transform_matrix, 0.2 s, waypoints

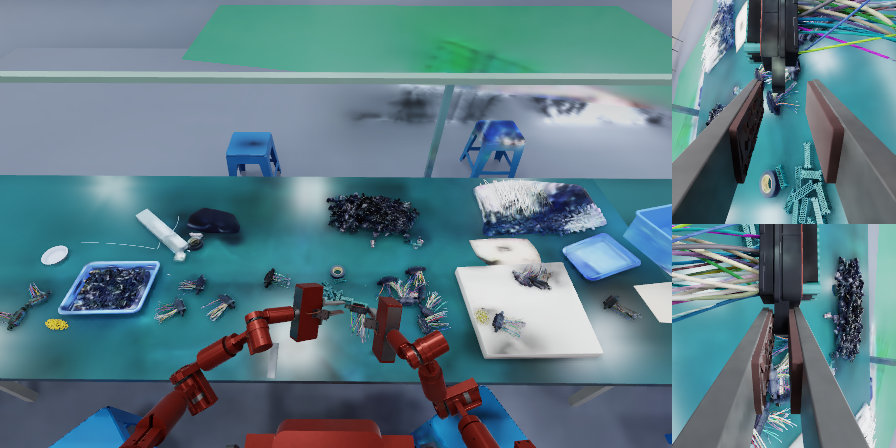R 478 -123 249, 73 21 -65, 68 -11 73, 7. L 499 -21 240, 39 -77 -50, -69 12 -72, 24. Camera -60 -13 1259, 67 1 -74, 1 -100 0
right matrix: -0.079 0.679 0.730 0.478 0.971 -0.113 0.210 -0.123 0.226 0.725 -0.651 0.249; gripper: 0.007
left matrix: -0.610 -0.689 0.392 0.499 -0.627 0.118 -0.770 -0.021 0.484 -0.716 -0.504 0.240; gripper: 0.024

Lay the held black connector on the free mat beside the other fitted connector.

right matrix: -0.071 0.670 0.739 0.479 0.972 -0.121 0.203 -0.127 0.226 0.733 -0.642 0.248; gripper: 0.000
left matrix: -0.618 -0.683 0.390 0.505 -0.622 0.122 -0.773 -0.025 0.480 -0.720 -0.500 0.237; gripper: 0.010
